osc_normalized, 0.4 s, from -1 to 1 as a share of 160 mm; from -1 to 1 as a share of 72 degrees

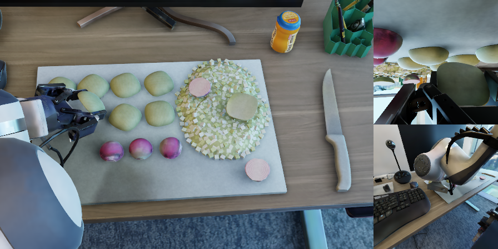R 712 131 59, 55 -67 -50, 77 64 0, 64. Camera 152 -2 861, 54 -7 -84, -3 -100 6

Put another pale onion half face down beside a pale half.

[0.006, -0.009, -0.072, 0.000, -0.003, 0.000, 0.46]
